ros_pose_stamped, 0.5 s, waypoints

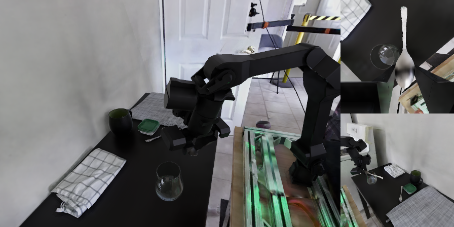R 351 149 170, 26 -3 -97, -67 -73 -16, 30. Camera 264 533 539, 30 -79 -53, -94 -33 -3
pose: {position: {x: 0.3514, y: 0.1493, z: 0.1698}, orientation: {x: -0.920, y: 0.369, z: -0.126, w: 0.034}}
gripper: {position: 0.0295}

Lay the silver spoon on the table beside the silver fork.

pose: {position: {x: 0.3609, y: -0.0149, z: 0.0690}, orientation: {x: -0.969, y: 0.104, z: -0.225, w: -0.007}}
gripper: {position: 0.0000}
